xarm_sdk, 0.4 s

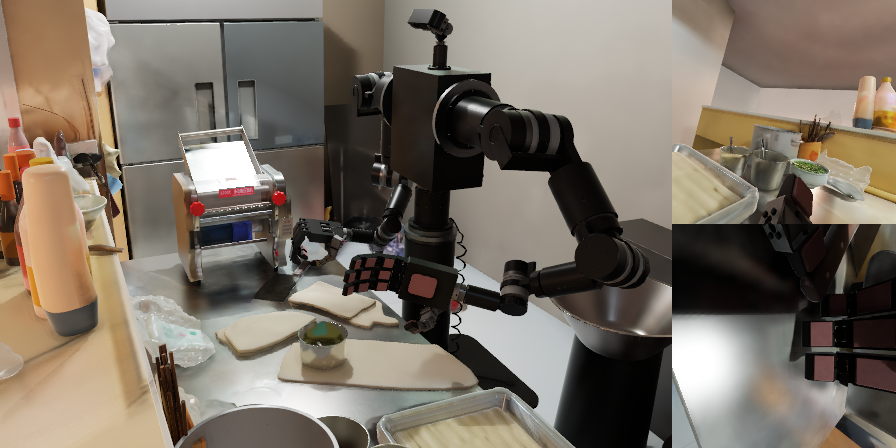R 339 -314 15, 72 59 -36, 63 -78 -4, 25, tips -23 92 160, -27 136 163, -40 133 119, -37 152 94. L 345 486 207, 76 1 -65, -65 0 -76, 122, tips -34 -91 164, 69 -223 214, 65 -250 188, 61 -267 155. Camera 948 1676 922, -32 -88 -34, -94 34 0
right.set_servo_cartesian([338.7, -314.1, 14.8, -173.7, -68.5, 32.9])
right.set_gripper_position(180)
right.move_thumb(-23.4, 92.2, 160.0)
right.move_index(-26.8, 135.7, 163.3)
right.move_middle(-39.7, 133.2, 119.1)
right.move_ring(-37.4, 152.5, 94.1)
left.set_servo_cartesian([345.3, 486.1, 207.4, -130.6, 0.6, -89.7])
left.set_gripper_position(850)
left.move_thumb(-34.3, -91.1, 164.0)
left.move_index(68.8, -222.9, 214.0)
left.move_middle(65.0, -249.9, 188.5)
left.move_ring(61.1, -266.8, 155.0)

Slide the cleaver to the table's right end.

right.set_servo_cartesian([330.9, -307.6, 16.0, -173.9, -68.5, 31.3])
right.set_gripper_position(173)
right.move_thumb(-23.7, 92.2, 160.0)
right.move_index(-26.8, 136.1, 163.7)
right.move_middle(-39.6, 133.6, 119.5)
right.move_ring(-37.3, 152.9, 94.5)
left.move_index(68.6, -222.9, 214.0)
left.move_ring(60.7, -266.7, 155.0)
